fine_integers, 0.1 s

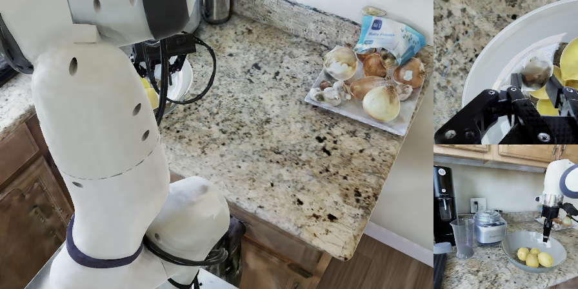R 442 296 120, -1 -2 -100, -70 72 -1, 36. Camera -168 -206 846, 54 31 -78, 49 -87 0
44159,29582,11978,11728,-28911,262,3592

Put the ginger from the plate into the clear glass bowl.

44365,29870,10561,12052,-28982,-26,0
